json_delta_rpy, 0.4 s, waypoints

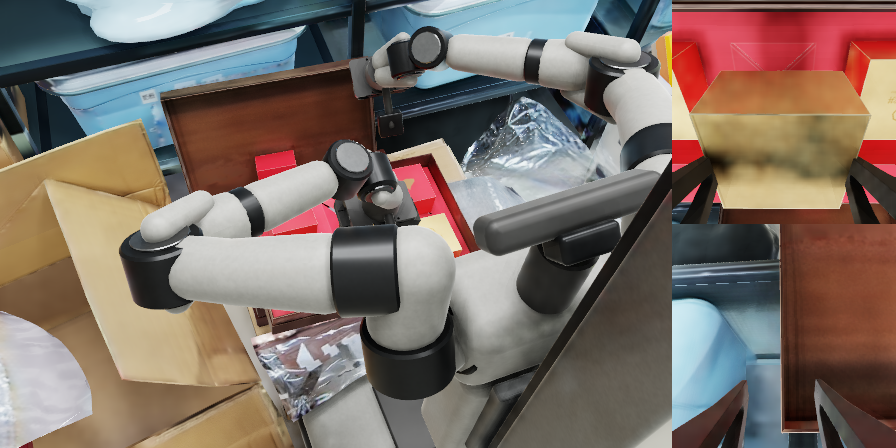R 595 -66 125, 56 -13 -82, 15 99 -5, 42. L 299 58 116, 16 7 -99, 4 100 7, 76. Camera -263 322 1082, 51 -19 -84, -34 -94 0

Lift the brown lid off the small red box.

{"right": {"position": {"x": 6.9, "y": -0.4, "z": -1.0}, "rotation": {"roll": -0.2, "pitch": -0.9, "yaw": 0.1}}, "left": {"position": {"x": 0.5, "y": -7.5, "z": -16.8}, "rotation": {"roll": -0.6, "pitch": -0.5, "yaw": 0.1}, "grip": 0.81}}
